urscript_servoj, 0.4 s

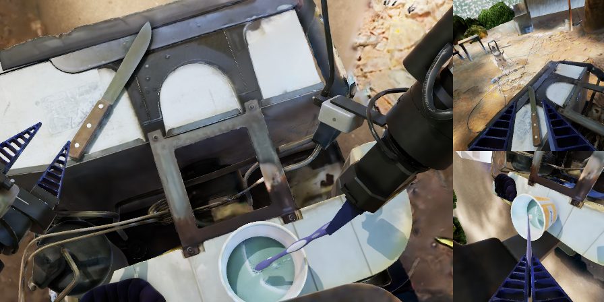R joints -58 -85 45 -116 -133 76 -74, 232 -138 176, -27 63 -73, 29 -67 -68, 6. L joints 4 84 -9 -131 3 1 38, 420 168 208, 72 -67 -20, -70 -67 -25, 39. Camera 138 22 1011, 25 -7 -96, -26 -97 0
servoj([-1.0142, -1.4908, 0.7893, -2.0212, -2.3211, 1.3240, -1.2998]) # right
rq_move(240) # right
servoj([0.0731, 1.4697, -0.1575, -2.2928, 0.0520, 0.0147, 0.6564]) # left
rq_move(158) # left

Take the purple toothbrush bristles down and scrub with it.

servoj([-1.0307, -1.4207, 0.8519, -2.0809, -2.1900, 1.2538, -1.2093]) # right
rq_move(255) # right
rq_move(157) # left
